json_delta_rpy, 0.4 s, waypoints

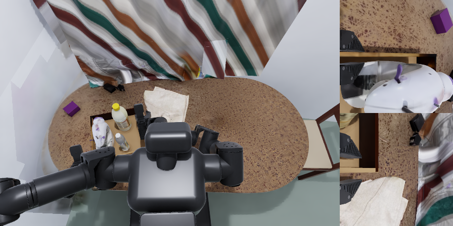R 429 156 72, 71 16 -68, 21 -98 -1, 40. L 180 426 80, 61 10 -79, 19 -98 2, 19. Camera -170 -11 1206, 47 0 -88, -2 -100 -1

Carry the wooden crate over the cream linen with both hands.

{"right": {"position": {"x": -10.0, "y": -8.8, "z": 34.6}, "rotation": {"roll": 0.3, "pitch": -4.1, "yaw": 1.7}}, "left": {"position": {"x": -26.8, "y": 4.7, "z": 31.9}, "rotation": {"roll": 0.5, "pitch": 0.8, "yaw": 0.6}, "grip": 0.19}}
